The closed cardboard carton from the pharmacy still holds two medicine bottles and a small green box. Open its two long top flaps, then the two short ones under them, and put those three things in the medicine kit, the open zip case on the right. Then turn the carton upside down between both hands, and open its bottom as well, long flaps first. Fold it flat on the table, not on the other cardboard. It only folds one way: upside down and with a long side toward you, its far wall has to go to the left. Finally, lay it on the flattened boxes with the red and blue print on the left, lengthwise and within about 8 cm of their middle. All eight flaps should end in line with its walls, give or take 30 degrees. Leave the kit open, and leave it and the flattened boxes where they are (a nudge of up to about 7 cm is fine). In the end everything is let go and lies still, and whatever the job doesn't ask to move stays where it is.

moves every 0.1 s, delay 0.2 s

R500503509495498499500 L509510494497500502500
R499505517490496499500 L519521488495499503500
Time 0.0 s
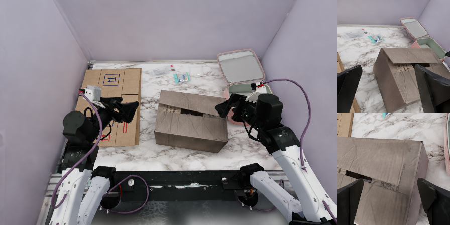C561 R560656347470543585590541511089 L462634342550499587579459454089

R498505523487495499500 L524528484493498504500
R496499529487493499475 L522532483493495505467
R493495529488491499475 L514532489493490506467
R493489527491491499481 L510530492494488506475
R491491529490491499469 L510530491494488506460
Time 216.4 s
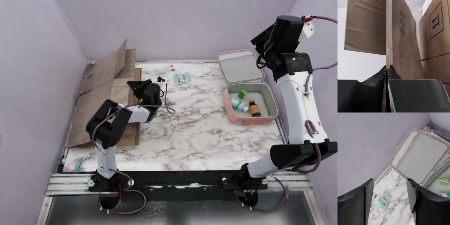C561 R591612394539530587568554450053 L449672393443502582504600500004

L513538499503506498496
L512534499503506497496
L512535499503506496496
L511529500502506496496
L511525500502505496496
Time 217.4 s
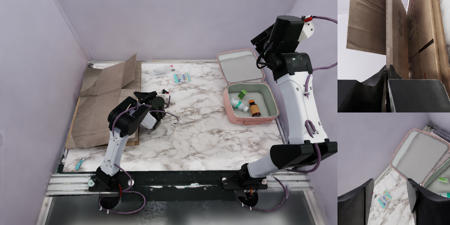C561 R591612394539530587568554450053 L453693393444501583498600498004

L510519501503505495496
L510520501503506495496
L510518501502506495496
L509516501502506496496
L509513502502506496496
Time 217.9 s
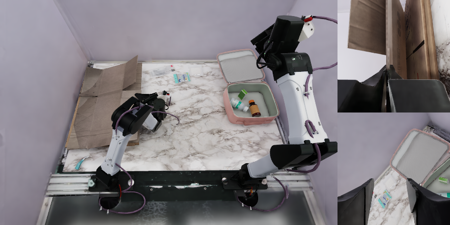C561 R591612394539530587568554450053 L454696393443500582499600499004

L509512502501506496496
L508512502501506496496
L508512502501506497496
L508511502501506497496
L507510501500505498496
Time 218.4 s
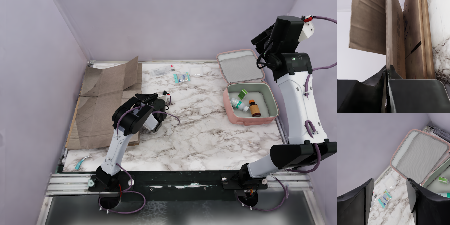C561 R591612394539530587568554450053 L454697393443500582501600500004

L506506502500505499496
L505503502500504500496
L504502502499504500496
L503501501499503501496
L502500501
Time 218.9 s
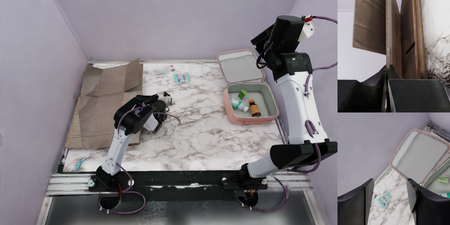C561 R591612394539530587568554450053 L455699393444501583504600501004

hold
hold
hold
L498498499
L498499499
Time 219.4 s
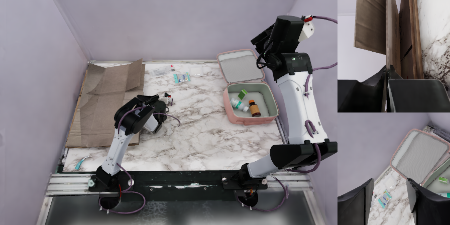C561 R591612394539530587568554450053 L457700393447501585504600501004

L498499499
L498499499
L498499499
L498499499500499501518
L498499499500499501518
L499499499500499501516
L498499499
L498500499
L498500499
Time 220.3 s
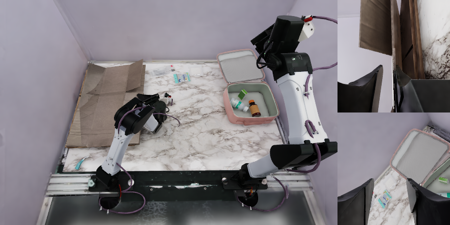C561 R591612394539530587568554450053 L457700393448501585502600500021

L498500499
L502505499501499492500
L505509499501499485500
L509512500501499480500
L513510500501499477500
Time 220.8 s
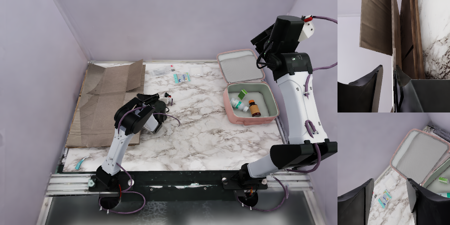C561 R591612394539530587568554450053 L457700393448502585504600501021

L521503502502499477500
L530502503503500478500
L536502504502500481500
L537503503502500482500
L534486488501499485511
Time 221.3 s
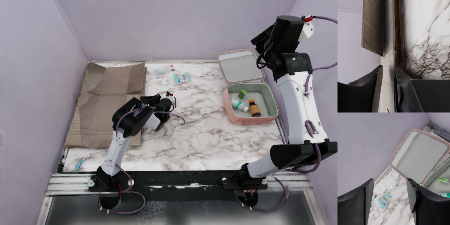C561 R591612394539530587568554450053 L461705393448512585524597501021

L531469473500498486511
L521449461500497486523
L510431457502494484516
L498425456502492483527
L491428454501491484517
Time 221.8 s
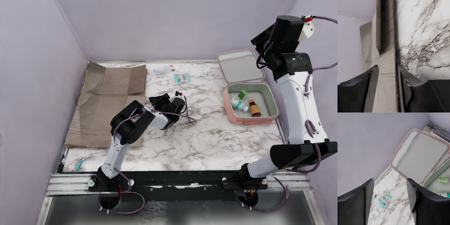C561 R591612394539530587568554450053 L476699387455521587542591500040

L489452465500492490512
L489475475498493497500
L488493486498494502500
L488498492498495504500
L492495496500496503500
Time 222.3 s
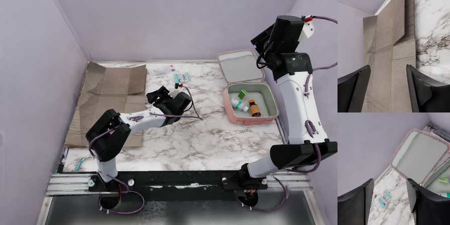C561 R591612394539530587568554450053 L478679376456528586559581504061

L493494497501496502500
L494493498501496502500
L496493499501497501500
L498495500
L498498500
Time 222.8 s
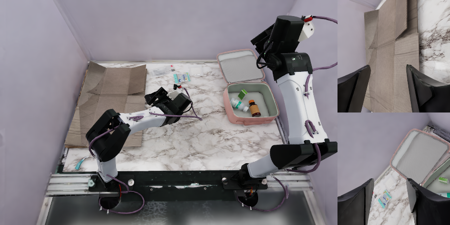C561 R591612394539530587568554450053 L476679374453528584557582505061

hold
hold
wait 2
L487503507501499496500
L474505513502497492500
L462507518502496488500
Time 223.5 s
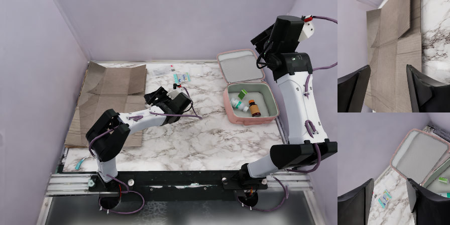C561 R591612394539530587568554450053 L475678374452527583557582506061

L467505515502497489500
L471501516503499486490
L475502517504500485490
L470506519503500484492
L474505517502501486500
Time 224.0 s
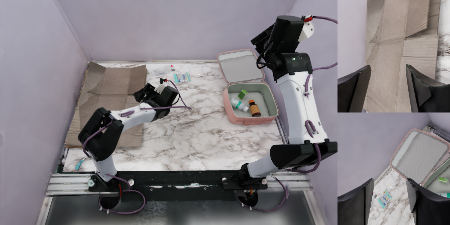C561 R591612394539530587568554450053 L461680379446529579563577515056

L473505517503501486485
L475505518503502485485
L471506520504501484488
L477504517504502486500
L475504517504501486485
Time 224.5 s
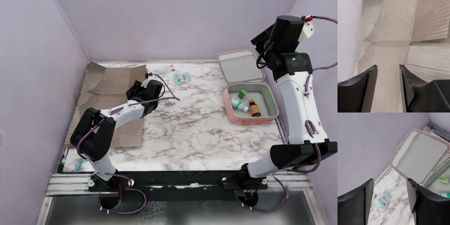C561 R591612394539530587568554450053 L448682385445535576571567521038

L477504518505502485485
L472504521506501483489
L478503518506501485500
L477502519506501484486
L479503522506501484486
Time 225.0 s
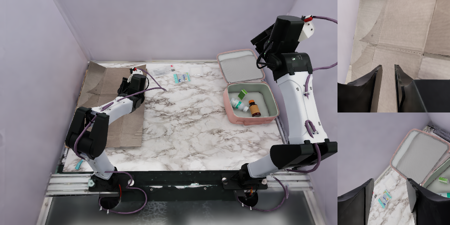C561 R591612394539530587568554450053 L433685390444540572577557528023

L475503526507501482490
L480500525507501485500
L479503526506501485491
L480506527506502484491
L476507530506501483495
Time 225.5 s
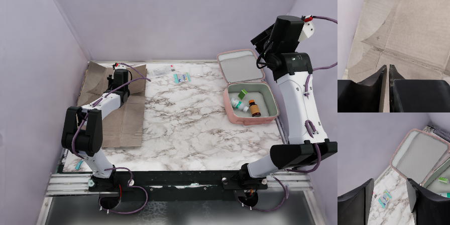C561 R591612394539530587568554450053 L419686395444545569582544536007

L480506524505501486500
L478507523505501486500
L479508523505502485500
L474508527505501483500
L479507523504501486500
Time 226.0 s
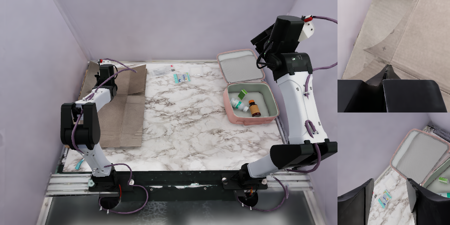C561 R591612394539530587568554450053 L406687401446549568584531544000

L477508522504501486500
L479509522504502485500
L474509526505501483500
L480508522504502486500
L477512518503501487500
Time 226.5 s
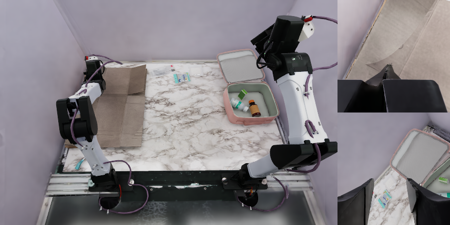C561 R591612394539530587568554450053 L394689408450554568585517550000

L478516517503502487500
L481515517503503488500
L485525514503504491500
L486533507502504494500
L493532508503505496500
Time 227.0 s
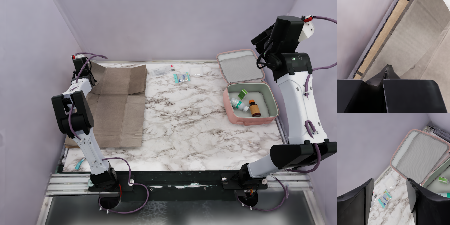C561 R591612394539530587568554450053 L381694413452558566583506555000

L498528510504506497500
L502524509504506498500
L503524507504506498500
L504519505503506498500
L505516504503506498500
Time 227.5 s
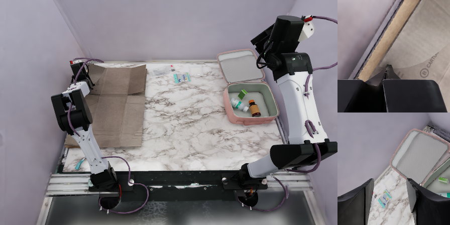C561 R591612394539530587568554450053 L376703414453560565583503556000

L513498495501506498500
L522480487500505497500
L533469477500505497500
L542457470500505498500
L547453473503505498500
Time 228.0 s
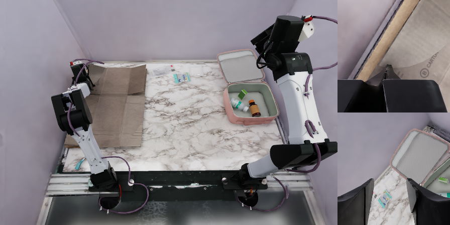C561 R591612394539530587568554450053 L376703414453558567583502556000

L547458476504504499500
L542471477503503499500
L538482473
L537485472
L537482473
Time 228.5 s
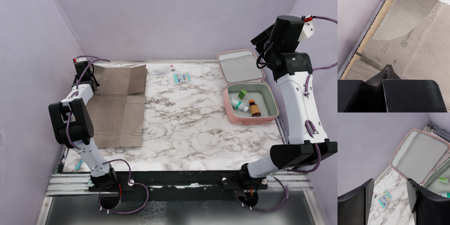C561 R591612394539530587568554450053 L392688403456558568585502553000

L538477474
L537477474
L534481474
L525489479
L520493482
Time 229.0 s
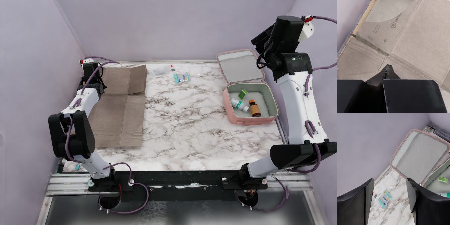C561 R591612394539530587568554450053 L405680394456558569585502553000

L518496484
L518497484
L519495485
L515494487
L513496489
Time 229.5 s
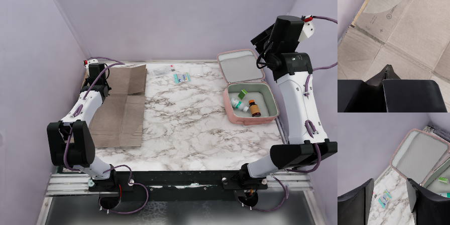C561 R591612394539530587568554450053 L412677389456558568585502553000

L512498490
L512499490
L512499490
L511498491
L509499493
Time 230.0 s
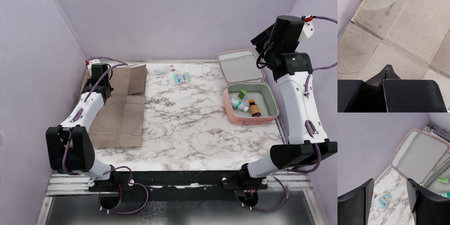C561 R591612394539530587568554450053 L415674386455558568584502554000

L507500495
L506502496
L506502497
L506502497
L506501497500503499500
